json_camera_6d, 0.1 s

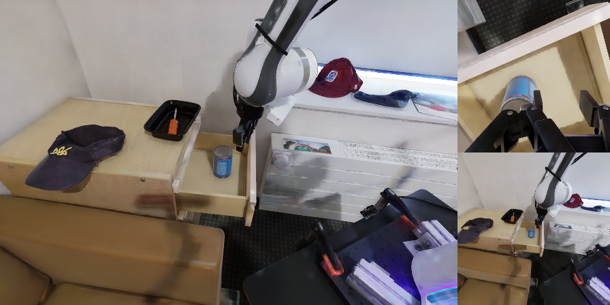R 46 -26 699, -10 73 68, -48 56 -67, 47. Camera 478, 6 -75 -66
{"arm": {"position": [0.046, -0.026, 0.699], "rotation": [0.870, 0.398, -0.290, -0.481, 0.562, -0.673], "gripper": 0.047}}

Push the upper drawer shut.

{"arm": {"position": [0.082, -0.011, 0.690], "rotation": [0.942, 0.293, -0.164, -0.317, 0.617, -0.721], "gripper": 0.047}}
